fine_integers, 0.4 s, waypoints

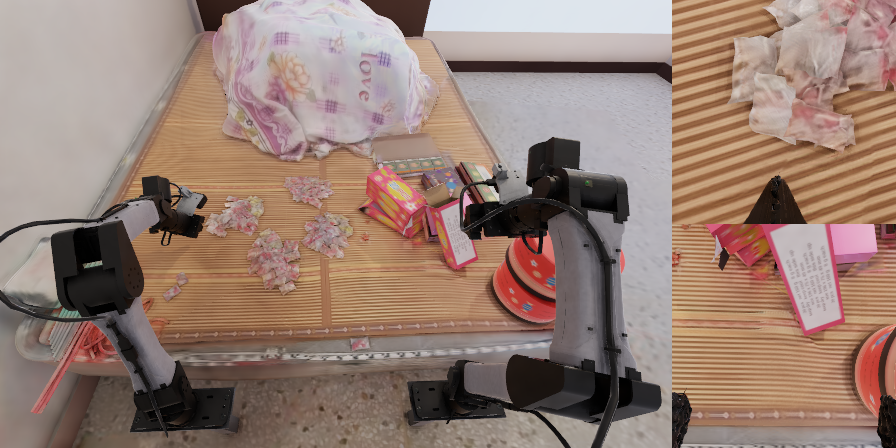R 273 -354 310, 47 -1 -88, 1 -100 2, 94. L 472 374 61, 47 -17 -87, -31 -95 2, 0. Camera -102 -9 801, 62 -4 -78, -3 -100 2
27295,-35434,30979,30334,220,7497,9400,47249,37386,6114,29135,-4536,7679,35

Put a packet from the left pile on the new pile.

27287,-35416,30997,30339,226,7506,9400,52553,37094,4865,29618,-4287,6227,4437
